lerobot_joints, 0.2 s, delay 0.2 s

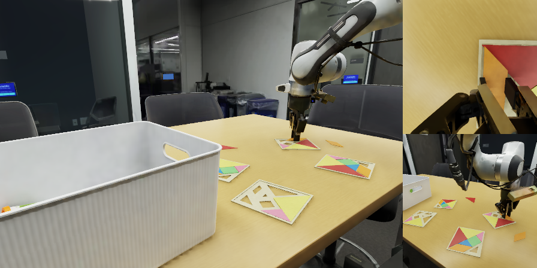R joints -45 37 31 -102 -28 136 -57, 646 -201 19, 6 -4 -100, -84 54 -8, 29. Camera 26 535 273, 86 -45 -26, -47 -88 -2
{"j1.pos": -45.0, "j2.pos": 37.1, "j3.pos": 31.4, "j4.pos": -101.6, "j5.pos": -28.4, "j6.pos": 136.5, "j7.pos": -57.1, "grip.pos": 33}

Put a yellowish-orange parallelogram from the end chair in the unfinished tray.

{"j1.pos": -44.5, "j2.pos": 37.7, "j3.pos": 31.3, "j4.pos": -100.9, "j5.pos": -28.4, "j6.pos": 136.3, "j7.pos": -56.7, "grip.pos": 0}
